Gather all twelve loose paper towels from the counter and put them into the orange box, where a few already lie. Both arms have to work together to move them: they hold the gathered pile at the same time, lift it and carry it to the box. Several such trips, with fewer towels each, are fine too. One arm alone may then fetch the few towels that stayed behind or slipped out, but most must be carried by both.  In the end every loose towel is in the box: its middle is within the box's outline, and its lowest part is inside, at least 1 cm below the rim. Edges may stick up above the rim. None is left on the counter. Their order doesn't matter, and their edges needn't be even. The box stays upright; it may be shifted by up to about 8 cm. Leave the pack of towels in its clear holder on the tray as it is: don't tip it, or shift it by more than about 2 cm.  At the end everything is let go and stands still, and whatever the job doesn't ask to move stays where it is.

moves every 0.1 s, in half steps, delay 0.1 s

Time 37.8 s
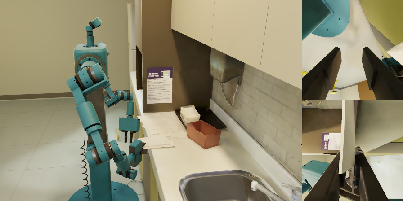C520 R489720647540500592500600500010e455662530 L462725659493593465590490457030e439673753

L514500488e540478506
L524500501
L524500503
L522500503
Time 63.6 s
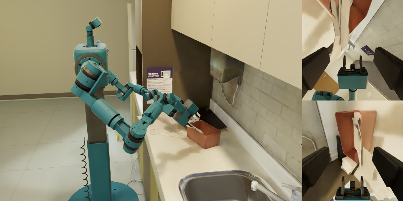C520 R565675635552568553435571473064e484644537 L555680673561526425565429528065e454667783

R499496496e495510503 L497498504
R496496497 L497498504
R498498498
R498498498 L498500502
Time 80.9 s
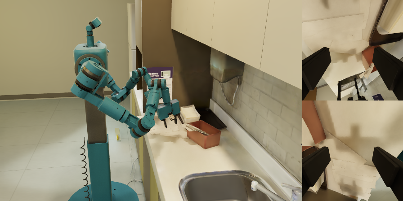C520 R532693661517597516408521466064e493656588 L520686714542587473590466527062e447672770

R496510516497502504500 L489504523507498507500
R496512514495502505500 L488504525507496507500e499498490
R498510516495500503500 L489506523507496509500e500498488
R496510516497500504500e494504527 L489506521507496509500
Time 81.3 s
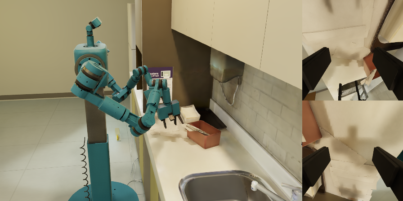C520 R531696664514598514407518466064e494655593 L517687719536591478591470528062e448671769

R496508512e493508523 L491504517505498505500
R498506514497502504500 L491506517505498505500
R496510516495502505500 L491510523507496507500
R496510516 L491508523507496507500
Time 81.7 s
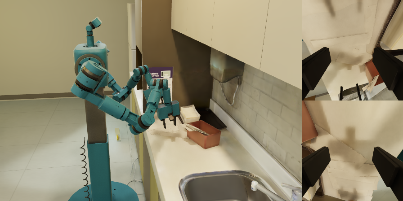C520 R531698667511599511406514467064e493655598 L515689723532593483592473528062e449671769

R496510516497500504500 L491508523507498507500
R496512516495502505500 L493510523505498509500
R498508512 L493508519505498507500
R496508512497500504500 L493508519505496505500e497502492
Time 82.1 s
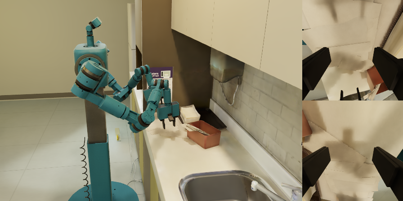C520 R530700669508599509406510468064e493654602 L513690728527596488593478529062e450670769

R496510514 L493510521505496507500e495502491
R496510516497502504500 L491512521507498509500
R496510514495502505500 L493512523507498507500
R498510516497500506500 L491512523507496507500
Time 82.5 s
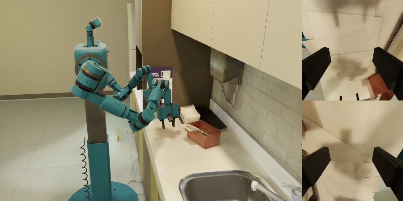C520 R529702672505600506405506468064e493654605 L511693733522597494593481530062e450670769

R498508512 L493508517505498507500
R497508510498502502500 L495510518505498505500
R496512512495502503500 L493512523507496507500
R498512514 L490512525507496509500
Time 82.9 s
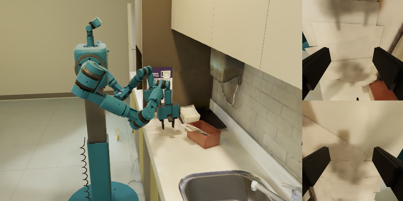C520 R528705675502600504405503470064e493652609 L509695737517599499594485531062e450670770

R498510514497500504500 L493510523505498507500
R498512512495502505500 L493512523507498507500
R499508510 L493510519505496505500e497502493
R499506508 L493508517505498505500e497502493
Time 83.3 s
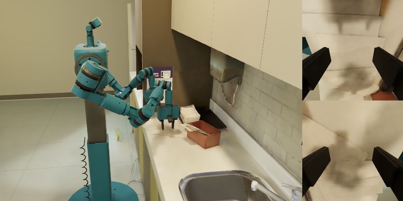C520 R528707677499600502404500471064e493651613 L509697743512599504593487533062e451670771

R501508508 L493510521507498507500
R501510508 L493512523507496509500
R499510506e506492499 L493512523507496509500
R499508506e507492497 L493510523507496507500
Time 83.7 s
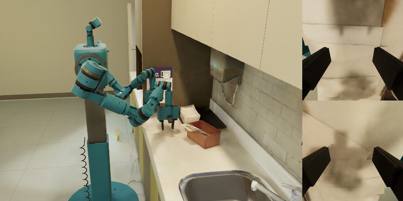C520 R527709680499600502405500469064e493650615 L506700747505599509593492535062e451670771

R502506502 L493508519505498505500
R501506504 L493510519505498507500
R501508506 L493512523505496507500
R501510506 L493512523505498507500
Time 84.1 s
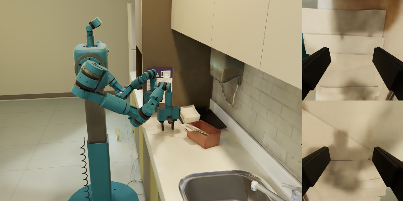C520 R528711680499600502405500470064e493650615 L505702752500599514593495537062e451669772

R499510506 L491512523507498507500
R499510506 L491512523507496507500
R501508504 L493510519505496507500
R501508504 L495510518505498505500
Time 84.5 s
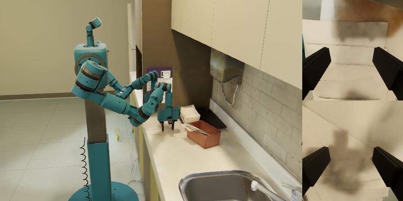C520 R529712681499600502404500470064e493649616 L503705756494598518592498538062e451670774

R501510506e504492501 L497514520503498505500
R501512506e506492501 L497516522503498505500
R501512506 L495516521503498505500
R501508504 L496512514
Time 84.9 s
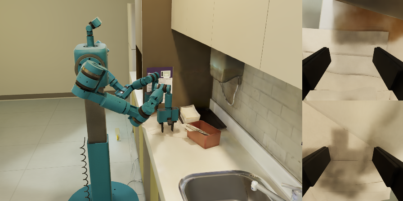C520 R528715683499600502405500470064e493649617 L502708761491597521592500540062e451670776

R500508502 L498512512
R500508502 L500514512e492506499
R502506502 L500514512e492506499
R502506502 L499514510
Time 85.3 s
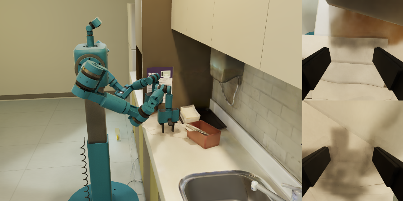C520 R529716683499600502404500471064e493649617 L502710764491597521592500540062e450671777

R500506502 L501512510
R500504500 L499506506
R500502500 L499506506
R500504500 L501510506
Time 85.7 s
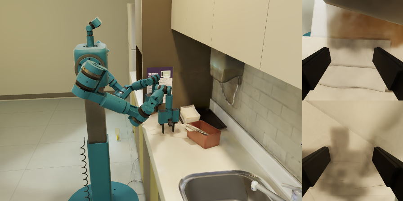C520 R529717684499600502404500470064e493649618 L502712765491597521592500540062e449672778

R500504500e507492495 L499508506
R500504500e509492495 L499508506
R500504498 L501508504
L499506504
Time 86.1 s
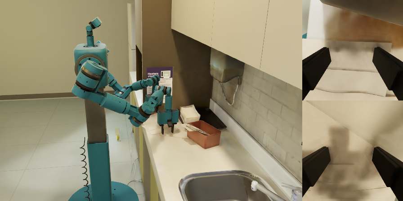C520 R528718684499600502405499469064e493648617 L502714766491597521592500540062e448672779

L499506504
R500502500 L499506504
L500504502
R500502500 L500504502
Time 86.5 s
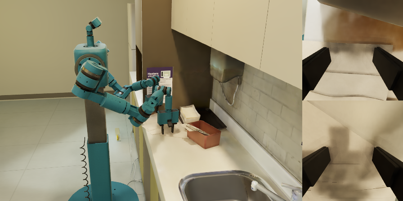C520 R528718684499600502405500469064e493648617 L502715767491597521592500540062e448672780

L500504502
R500502500 L500504500
R500504500 L500504500
R500504500 L500504502
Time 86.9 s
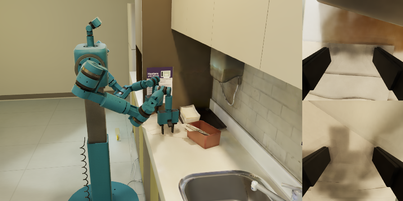C520 R528719684499600502405500469064e493648617 L502716767491597521592500540062e448673780

R502504500 L500506500
L500506500
R500502500 L500504500
R500504500e507494495 L500504500
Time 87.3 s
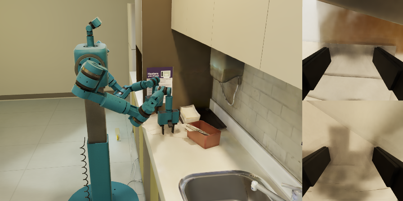C520 R529719684499600502405500470064e493648617 L502717767491597521592500540062e447673780

R500504500e507494495 L500506500
R501502496 L500504500
hold
hold
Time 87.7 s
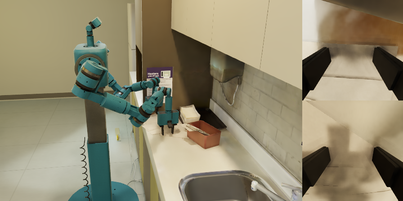C520 R528720684499600501405499470064e493648617 L502718767491597521592500540062e447673780

hold
hold
hold
hold
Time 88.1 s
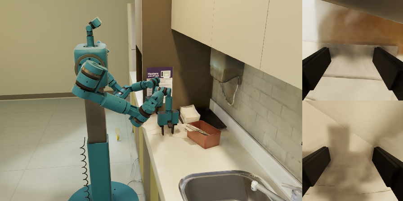C520 R529720684499600501405500470064e493648617 L502718767491597521592500540062e447673780

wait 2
R500502500 L500502500
R500504502 L500504500
L500504500
R500504500 L500504500
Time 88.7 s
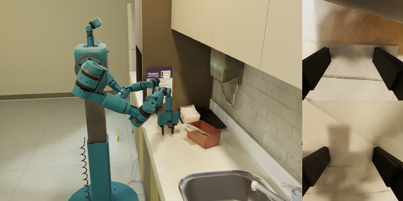C520 R529720684499600502405500470064e493648617 L503718767491597521592500540062e447673780

R500504500 L500504500
R500502500 L500504500
R500504500 L500504500
R500504500 L500504502
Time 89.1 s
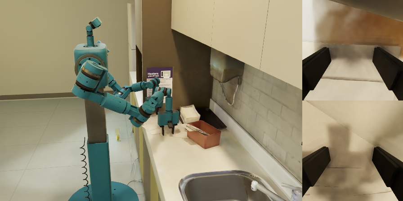C520 R529721684500600502405500470064e493648617 L503719767491597521592500540062e447673780

R500502500 L500504500
L500500500
L500500500
R500498500
hold
R500496500
R500494500
R500496500
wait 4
L500502500
hold
hold
L501502494
L501502490
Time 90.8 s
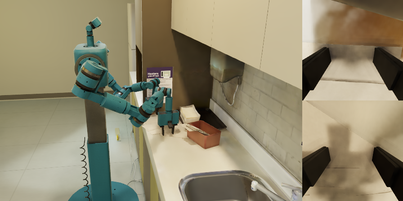C520 R529721684499600502405500470064e493648617 L503720767490597521592500540062e447673780

L503500482
L506500475498502500500
L504502470
L504500472
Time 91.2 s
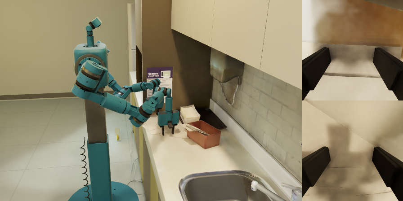C520 R529721684499600502405500470064e493648617 L504720763491597521592500539062e447673777

L504500472498500498500
L504502472
L504500472498502500500
L504500472
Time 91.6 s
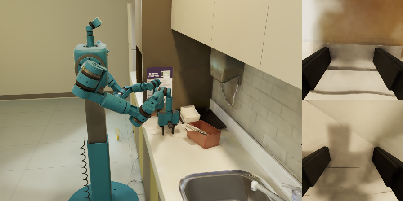C520 R529721684499600502405500470064e493648617 L504720757492598520592500538062e448672774

L504502472
L504500472
L504500472498500500500
L504500470
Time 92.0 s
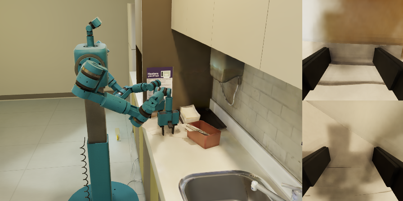C520 R529721684499600502405500470064e493648617 L505720751492598519593500538062e449671770

L504500472498502500500
L504500472
L504502472498502500500
L504502472
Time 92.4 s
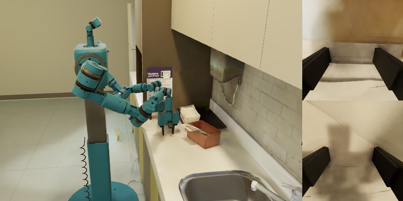C520 R529721684499600502405500470064e493648617 L506720745492598518593500537062e450669766

L504500474496500497500
L506500473492500497500
L504502472492500497500
L504500472492502497500
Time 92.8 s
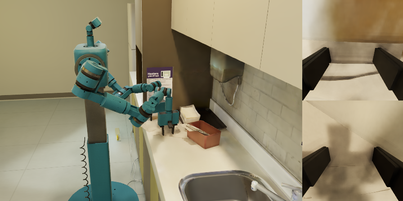C520 R529721684499600502405500470064e493648617 L507720740495599514593500536062e450669764

L504500472492502497500
L504502472492500497500
L504502472492500499500e504498503
L504500474492502499500e503498505
